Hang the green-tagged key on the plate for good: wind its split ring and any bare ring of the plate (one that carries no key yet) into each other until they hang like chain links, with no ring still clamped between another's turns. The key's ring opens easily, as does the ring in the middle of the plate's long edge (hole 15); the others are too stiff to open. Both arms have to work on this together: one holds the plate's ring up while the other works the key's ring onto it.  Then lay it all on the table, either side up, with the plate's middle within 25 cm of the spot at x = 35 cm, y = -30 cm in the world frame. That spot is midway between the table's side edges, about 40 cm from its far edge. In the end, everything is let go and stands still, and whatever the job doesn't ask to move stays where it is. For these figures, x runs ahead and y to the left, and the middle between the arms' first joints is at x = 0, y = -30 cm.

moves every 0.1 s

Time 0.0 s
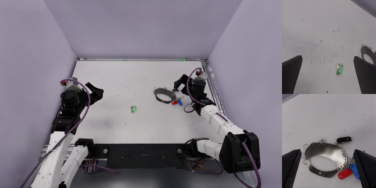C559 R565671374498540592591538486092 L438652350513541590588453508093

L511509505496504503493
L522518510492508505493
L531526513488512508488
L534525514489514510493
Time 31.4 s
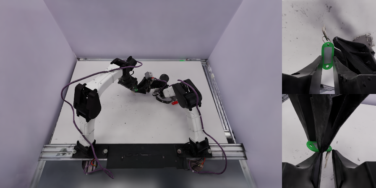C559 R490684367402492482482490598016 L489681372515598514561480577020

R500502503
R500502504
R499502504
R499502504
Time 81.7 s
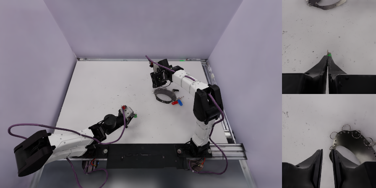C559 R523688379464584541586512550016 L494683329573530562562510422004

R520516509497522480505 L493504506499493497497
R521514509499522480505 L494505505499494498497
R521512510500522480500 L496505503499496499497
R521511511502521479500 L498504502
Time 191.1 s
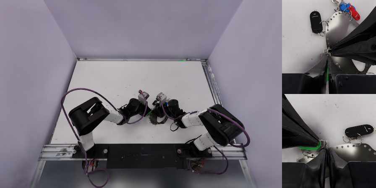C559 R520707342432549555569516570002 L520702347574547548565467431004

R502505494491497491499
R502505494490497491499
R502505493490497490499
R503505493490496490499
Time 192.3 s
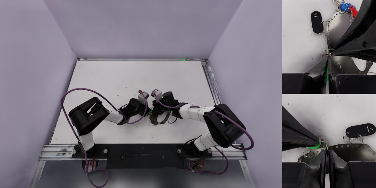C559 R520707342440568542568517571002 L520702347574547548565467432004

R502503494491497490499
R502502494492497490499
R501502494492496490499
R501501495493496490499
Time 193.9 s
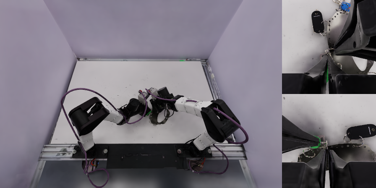C559 R520707342449580531567515573002 L520702347574547548565467432004

R500500497
R499500498
R499500498
R499500498
R499500498
R499500498
R499500498
R499500498
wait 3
R499500498498500502499
R498500497497499503499
R498499497495499505499
R498499496493499507499
R498500497492499508499
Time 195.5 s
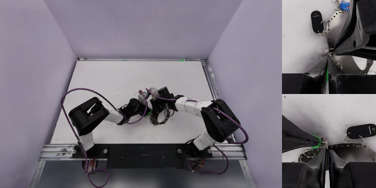C559 R520707341448580529567517572002 L520702347574547547565467431004

R497500498491499509499
R498500499492500508499
R498500499493500506499
R499500498494500504499
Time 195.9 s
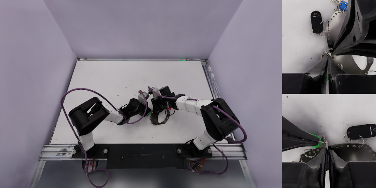C559 R520707341445579526566523572002 L520702347575547547565467431004

R499501498494500502499
R500501497493499500499
R500502496493499499499
R500501496492498498499
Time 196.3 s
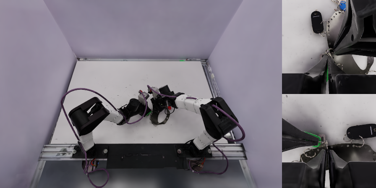C559 R520707341446581523566524571002 L520702347574547547565467431004

R501501496491497497499
R500501497491496496499
R500501496491496495499
R500501496492496495499
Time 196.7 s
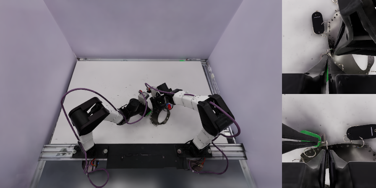C559 R520707341450585516566526570002 L520702347574547548565467431004

R500501496492496495499
R499500497493496495499
R499500497493496494499
R498500500495496495499 L499502498
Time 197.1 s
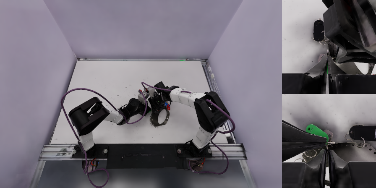C559 R519706338453588505564530571002 L520700348574545550565467431004

R502500507497498495499 L498505496497501502497
R505500513500500496499 L498506496497501503497
R505500514502500496499 L498506496497501503497
R505500514503501497499 L498506496497501503497
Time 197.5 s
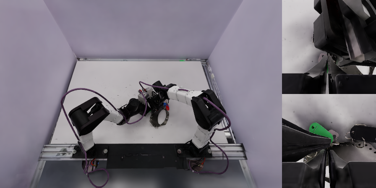C559 R518706337456590500563532571002 L520701348574545549565468432004

R505500515504501498499 L498505497498501502497
R505500515505501499499 L500502498
R504501516505501499499
R504501516505501499499 L501499499
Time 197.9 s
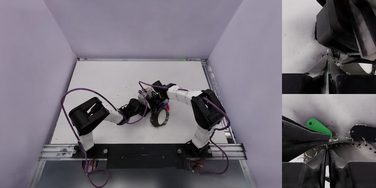C559 R518706337456590499563532571002 L519702347573548548566468432004

R504501515505502499499 L502498500
R503500514505502499499 L502497500
R503500512505502499499 L502497500
R502500511505502499499 L502497500
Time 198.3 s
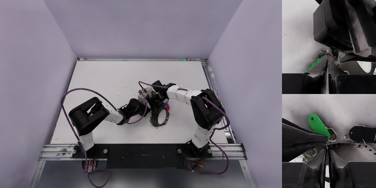C559 R519706338457590500563530572002 L519702347573548548566468432004

R501499510504501500499 L502498500
R500499507503501500499 L501498500
R499499505 L501498500
R498499504 L501498500
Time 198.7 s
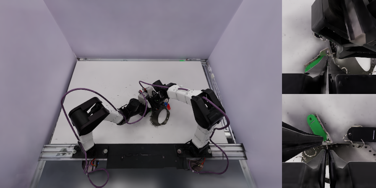C559 R520707339458591502564528571002 L519702347573548548566468432004

R498499503 L501498500
R497498503 L501498500
R497498502
R498499502 L501498500
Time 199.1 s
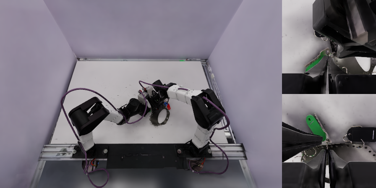C559 R519707340458591503564528572002 L519702347573548548566468432004

R498499501 L501498501
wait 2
L501498500
L501498500
R501499498 L501498500
R502499497
R504499495
R505498494
R506498494499499501499
R507498495499499502499
R509499496497498503499
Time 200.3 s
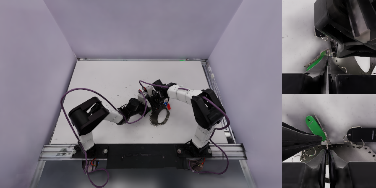C559 R520706341457590503564527572002 L519702348573547549566468432004

R511499497496498505499
R512499497494498506499
R513500495492498505499 L499503499
R513501494492498504499 L498505499
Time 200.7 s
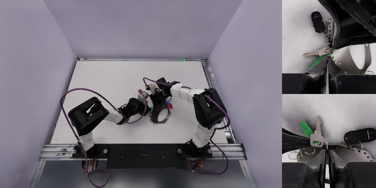C559 R523705345453588505563530572002 L520700348575546548564467431004

R511502490490498503499 L497505500499498502497
R509504486489497503499 L497505501499498502497
R509505484488497502499 L497505501499498502497
R509505483488498502499 L497505501499498502497
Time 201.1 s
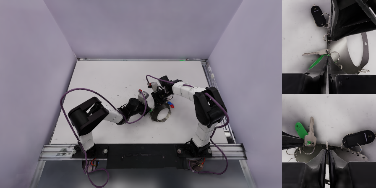C559 R524705348450586505562532572002 L520700347575546548564467431004

R509505482488499501499 L497505501499498502497
R508505480488499500499 L498505500
R506504478488498500499 L498504500
R505504477488498500499 L499503500
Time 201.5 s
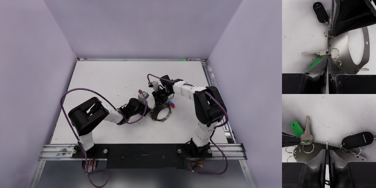C559 R525705349449586505562532572002 L519701347574547548565467432004

R505504477488498500499 L499502500
R505504477488499500499
R505504477488499500499
R504503478489499499499
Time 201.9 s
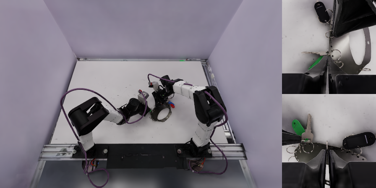C559 R525706348448585502561535571002 L519701348574547548566467432004

R504503481491499499499
R504502485494499498499
R503501491496499499499
R502501494
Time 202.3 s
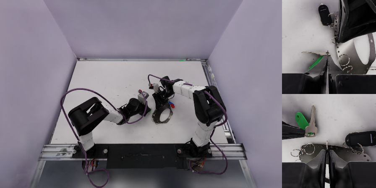C559 R526706344449586496560539569002 L519701348574547548566467432004

R501502497
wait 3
R500503500 L499499500501500501497
R500504501 L499497501503501501497
R500503501501500500514 L497492501507502501497
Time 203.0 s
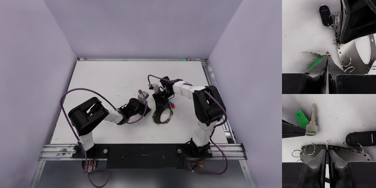C559 R526706344449586495560540569002 L519701348574547548566467432004

R500503500501500500509 L496487501510504502497
R501502499500500500507 L494481501515505502497
R501502499 L491476501519506503497
R503499499 L490475501521507503497
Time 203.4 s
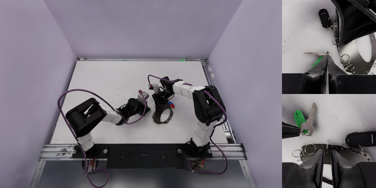C559 R526706344449586495560540569010 L518698347575544550563476427004

R504497498 L490475502523507503497
R505494499 L491477503523508502497
R505491501 L490480503523507503497
R503491503503502502500 L490481503523508502497
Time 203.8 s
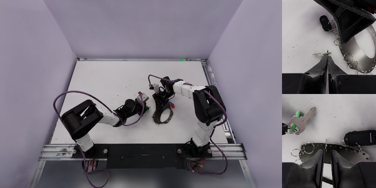C559 R527706344449586495560540569010 L516694347576539552559491420004

R501491504504502503500 L492481502524508502497
R499490506507504506500 L492482502524509501497
R497488507510506509500 L491483504524509501497
R497486509513508512500 L491485504523508501497
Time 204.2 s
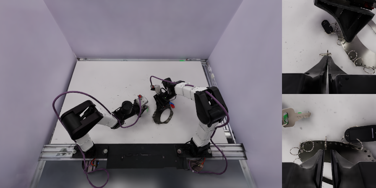C559 R528707342446584497560540569010 L514692347579531553553507416004

R495484511515510515500 L491488504521507501497
R494484513516511516500 L493492502517506501497
R494485514516511516500 L494496502514505501497
R493485515517511516500 L495498501510504501497
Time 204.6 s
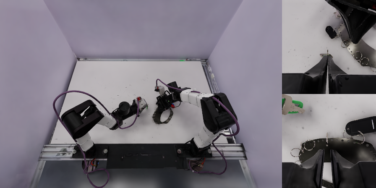C559 R529706341438578511561540568010 L513689347581524553549519415004

R493485516517511517500 L496499500507503501497
R493484517517511517500 L495499500504502501497
R493482518518511517500 L495501500503502501497
R493482518518511517500 L495502500
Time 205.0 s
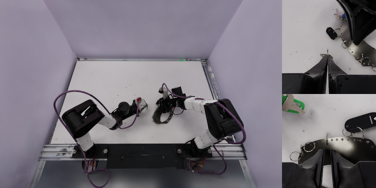C559 R529707341431569522563541567010 L513689347582523552548522415004

R493482516518511517500 L496501500
R495485514516510515500 L498501499
R496487512514509513500
R497487512510507510500
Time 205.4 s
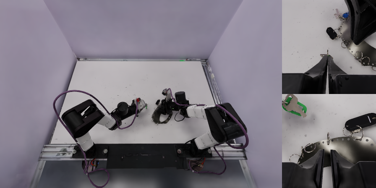C559 R528706341425556536562540567010 L513689347583522552547524415004

R498490510507506507500
R499492508505505505500
R500494506504504504500
R500494507503504503500
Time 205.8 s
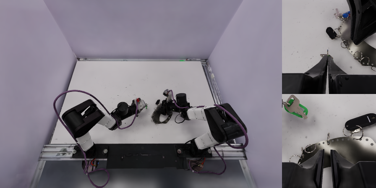C559 R528706341424552539563541567010 L513689347583522552547524415004

R500494507503504502500
R500494507502503502500
R500494507502503502500
R500494507502503502500
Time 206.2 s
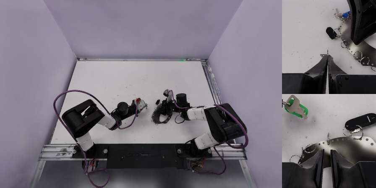C559 R528706341424552540563541566010 L513689347583522552547524415004

R500494507502503502500
R500494507502503502500
R500495505502502501500
R500497503
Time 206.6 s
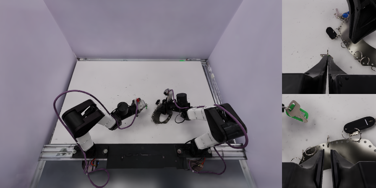C559 R527705343424550541563542566010 L513689347583522552547524415004

R501498502
R501499502
hold
hold
R499499502
